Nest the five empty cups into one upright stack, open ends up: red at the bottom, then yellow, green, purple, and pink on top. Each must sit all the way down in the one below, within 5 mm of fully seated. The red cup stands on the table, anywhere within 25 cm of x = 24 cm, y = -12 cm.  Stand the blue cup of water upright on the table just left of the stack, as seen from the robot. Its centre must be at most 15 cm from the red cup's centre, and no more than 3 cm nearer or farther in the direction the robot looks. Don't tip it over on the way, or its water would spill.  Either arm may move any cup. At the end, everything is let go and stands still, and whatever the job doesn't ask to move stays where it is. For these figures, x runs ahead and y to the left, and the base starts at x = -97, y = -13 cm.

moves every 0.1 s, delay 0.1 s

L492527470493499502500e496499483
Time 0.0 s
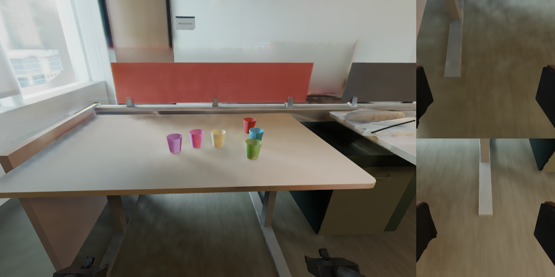C524 R613701387498567574600500503072e619656256 L387705382501569572600500499072e381655248 E500524

R497497503 L473579399477498505500e487494447
R498497503 L478560420482499504500e490495458
R498498501 L474558401480498504500e489489453
R498498501 L472559388477498505500e488486448
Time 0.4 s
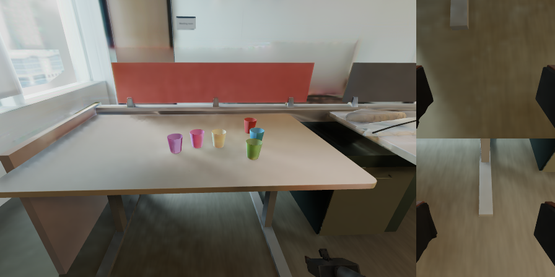C524 R613701387498567574600500502072e619656255 L379729350495585553600506501072e379654236 E500524

R498498502 L485530439488499503500e493492473
R499498501 L498504491
hold
hold
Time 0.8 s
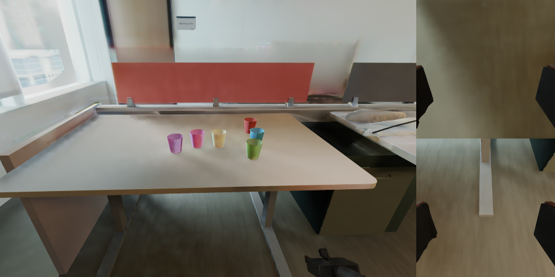C524 R613701387498567575600500503072e619656256 L372741328491591540600510501072e376651224 E500524

hold
R494498502500499502500e500500503
R476494508499497506500e500499512
R452488515497495511500e499497524
R430478519495492516500e499495535
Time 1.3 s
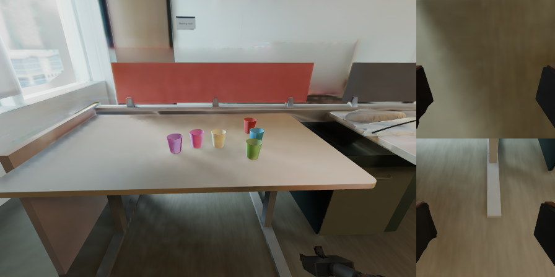C524 R602698390488568573599510507072e619655262 L373741328491591540600510501072e376651224 E500524

R414469518494489518500e499492544
R404460512492486519500e500487551
R401453501488483518500e500482558
R405448489486481515500e500475562
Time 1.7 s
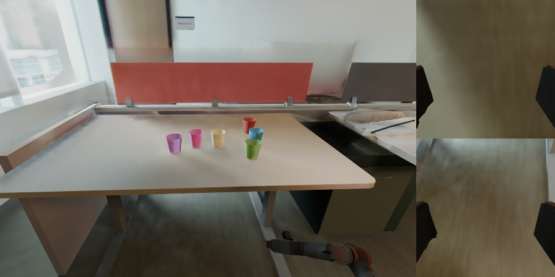C524 R560683393454570555589540522072e619649282 L373741328491591540600510501072e376651224 E500524

R415446476484479510500e502469563
R432447465482479505500e503462563
R452449458481480500500e504456560
R474454454481481494500e505450556
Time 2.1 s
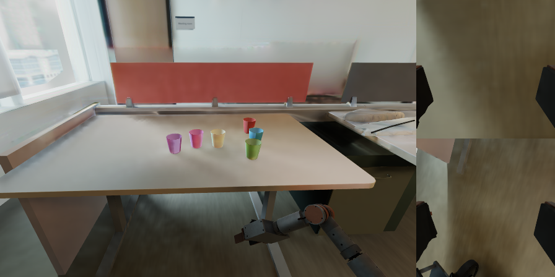C524 R531664380436574521576556532072e620637305 L373741328491591540600510501072e376651224 E500524

R495458455482484489500e507446551
R513462458483487486500e508444544
R527464465484489483500e509445537
R535465472486492482500e508446530
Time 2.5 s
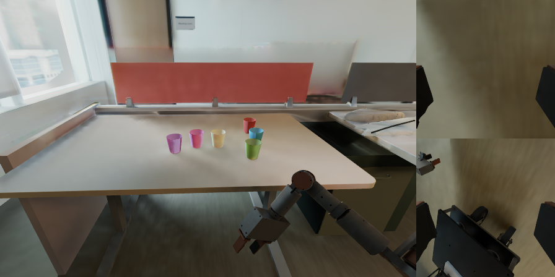C524 R533646356454586478579551533072e623613327 L373741328491591540600510501072e376651224 E500524

R538466478489495483500e509451523
R537469483492497484500e509457517
R532474488494499486500e507464512
R524480492495499490500e506474508
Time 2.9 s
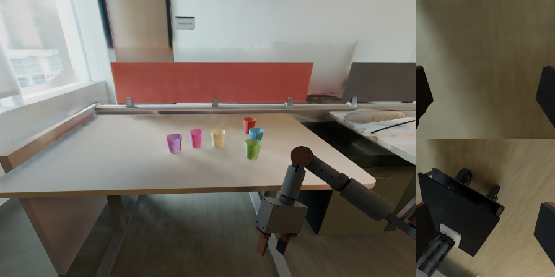C524 R549633348477590463588535531072e626595335 L373741328491591540600510501072e376651224 E500524

R514488496498500495500e503485504
R505495500e502494501
hold
hold
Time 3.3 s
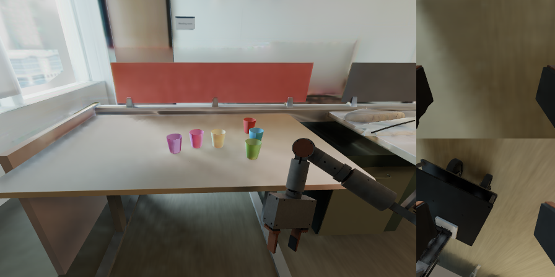C524 R553630347481590462590532530072e629588337 L373741328491591540600510501072e376651224 E500524

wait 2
R509498509501503498500e504493501
R534491535504513492500e519474501
R569477563508526486500e536451499
R603459579512537483500e551435490
